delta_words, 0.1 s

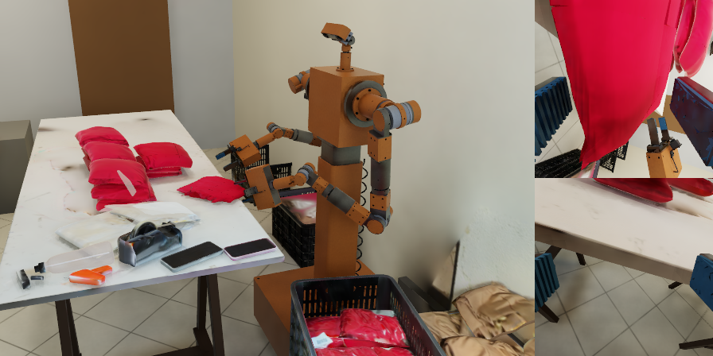R -201 728 2199, -87 38 -31, -43 -27 86, 88. L -102 734 1853, -75 38 54, -31 -93 21, 67. Camera 739, 0 34 94, 100 0 0

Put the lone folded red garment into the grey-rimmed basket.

R right 0 L left 5 up 6 away 3 tipaway 0 close 37
